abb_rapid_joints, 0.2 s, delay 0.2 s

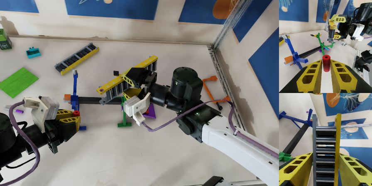R joints 29 73 45 17 -30 -89, 316 -36 249, 49 85 -19, 20 11 97, 54. L joints -32 40 27 -3 20 -10, 220 100 219, 58 -77 -27, -72 -64 28, 16. Camera -1 -2 699, 53 -14 -84, -8 -99 12
T_ROB_R: MoveAbsJ [29.2,73.4,44.5,16.8,-30.3,-89.2], vmax, fine, tool0;
T_ROB_R: g_MoveTo 53.9;
T_ROB_L: MoveAbsJ [-31.7,39.7,26.5,-3.1,20.5,-10.1], vmax, fine, tool0;
T_ROB_L: g_MoveTo 16.2;

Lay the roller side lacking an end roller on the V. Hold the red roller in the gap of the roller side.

T_ROB_R: MoveAbsJ [29.9,74.3,45.2,24.3,-27.9,-90.1], vmax, fine, tool0;
T_ROB_R: g_MoveTo 41.8;
T_ROB_L: MoveAbsJ [-28.1,47.9,21.3,35.3,30.7,-8.2], vmax, fine, tool0;
T_ROB_L: g_MoveTo 1.4;
